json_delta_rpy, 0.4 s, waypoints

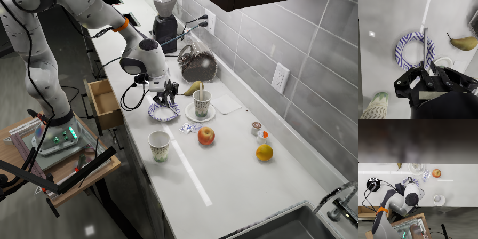R 418 -273 79, 26 -2 -96, 96 -5 26, 29. Camera -191 -1013 876, 49 54 -68, 74 -67 0

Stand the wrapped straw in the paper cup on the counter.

{"arm": {"position": {"x": 5.4, "y": 2.4, "z": -36.6}, "rotation": {"roll": 0.5, "pitch": -0.7, "yaw": 0.3}, "grip": 0.32}}
